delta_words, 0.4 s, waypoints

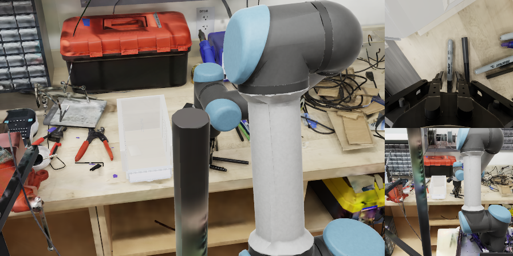R 41 875 1053, 0 100 0, 35 0 94, 24. Camera 899, 0 58 81, 100 0 0

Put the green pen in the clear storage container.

R right 20 up 43 away 15 cw 16 close 7
